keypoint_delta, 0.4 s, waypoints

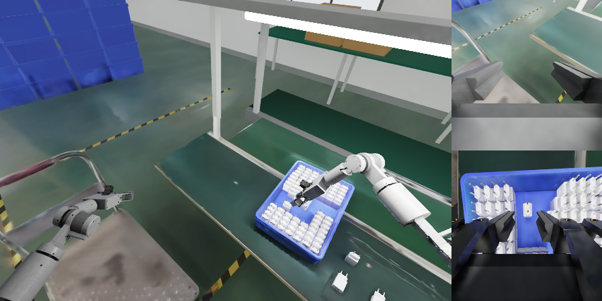R 312 813 560, -28 93 25, 66 0 75, 37. L -470 795 586, 1 67 74, 100 0 -2, 74. Base. Camera 956, 0 68 74, 100 0 0

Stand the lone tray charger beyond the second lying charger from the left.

R486551517498500495503501502 L500500500500500500500500500 B500500500
